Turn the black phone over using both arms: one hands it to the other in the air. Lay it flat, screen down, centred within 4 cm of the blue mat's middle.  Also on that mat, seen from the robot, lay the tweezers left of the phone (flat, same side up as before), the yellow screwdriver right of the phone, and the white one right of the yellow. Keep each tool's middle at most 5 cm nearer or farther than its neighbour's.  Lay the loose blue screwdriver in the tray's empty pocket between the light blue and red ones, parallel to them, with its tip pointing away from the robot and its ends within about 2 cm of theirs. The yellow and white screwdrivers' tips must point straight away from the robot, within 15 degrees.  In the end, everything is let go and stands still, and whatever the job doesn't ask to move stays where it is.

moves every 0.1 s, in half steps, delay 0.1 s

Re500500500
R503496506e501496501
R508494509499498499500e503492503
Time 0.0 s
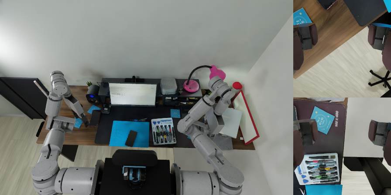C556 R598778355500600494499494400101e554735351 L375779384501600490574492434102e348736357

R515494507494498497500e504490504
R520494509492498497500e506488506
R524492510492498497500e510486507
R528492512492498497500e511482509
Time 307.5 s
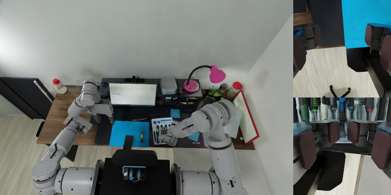C556 R536825364499599516600500504021e548642315 L419782384500600500599500484096e375737364

R499500504
R499500504
R499498504
R499500504
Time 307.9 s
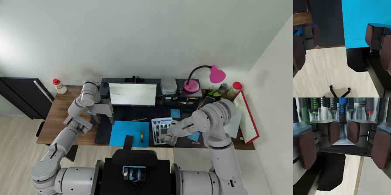C556 R536825365499599516600500504021e549642316 L419782384500600500599500484094e375737364

R500500506 L500500500500500500505
R500500506
R499500504
R499500504 L500500500500500500505
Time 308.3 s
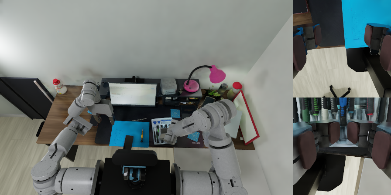C556 R536825366499599516600500504021e550642317 L419782384500600500599500484095e375737364

R500500506
hold
R500500503 L500500500500500500507
R499500504
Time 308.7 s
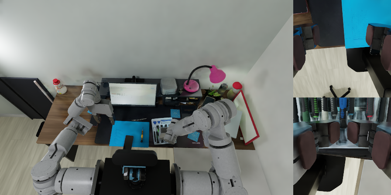C556 R536825367499599516600500504021e550643317 L419782384500600500599500484096e375737364

R500500506
R500500506 L500500500500500500506
R499500504
R499500504
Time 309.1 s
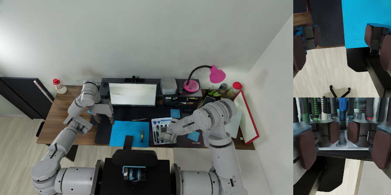C556 R536825368499599516600500504021e550643318 L419782384500600500599500484094e375737364

R500500506
R499500504
R499500504
R499500504
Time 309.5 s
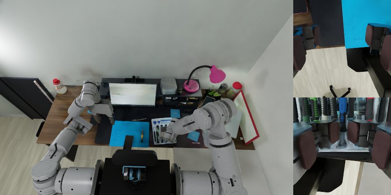C556 R536825369499599516600500504021e551643318 L419782384500600500599500484096e375737364

R500500506
R500500506
R499502504
R499502504
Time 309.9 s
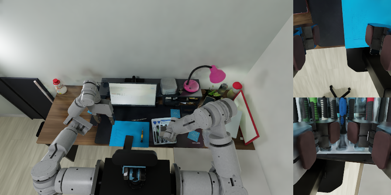C556 R536825370499599516600500504021e551643319 L419782384500600500599500484094e375737364

R500500506 L500500500500500500505
hold
hold
R500502500 L500500500500500500506
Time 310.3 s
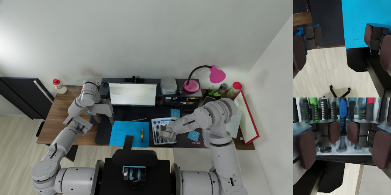C556 R536826371499599516600501504021e552644320 L419782384500600500599500484095e375737364

hold
R500502500
R500504500 L500500500500500500507
hold
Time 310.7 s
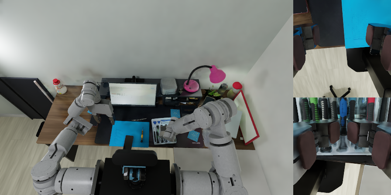C556 R535826370499599516600501504021e552644320 L419782384500600500599500484096e375737364

R500502500
R500502500 L500500500500500500505
R500504500
hold
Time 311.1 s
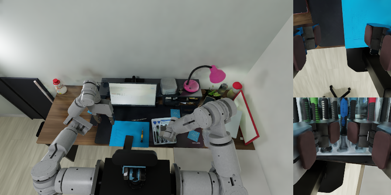C556 R535826370498599516600501504021e552644320 L419782384500600500599500484093e375737364

R500502500 L500500500500500500505
R500504500
hold
R500504500
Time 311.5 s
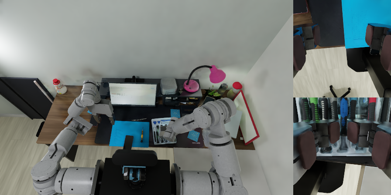C556 R535827371498599516600501504021e551644320 L419782384500600500599500484096e375737364

hold
hold
R500504500
R500504500
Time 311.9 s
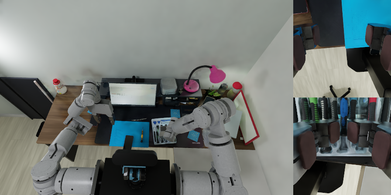C556 R535827371498599516600501504021e551645321 L419782384500600500599500484094e375737364

R500504500 L500500500500500500505
hold
hold
L500500500500500500506
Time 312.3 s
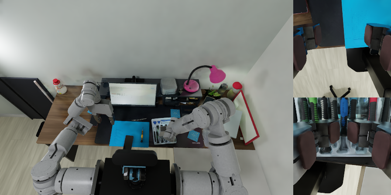C556 R535828371498599516600501504021e551645321 L419782384500600500599500484095e375737364

hold
hold
L500500500500500500507
hold
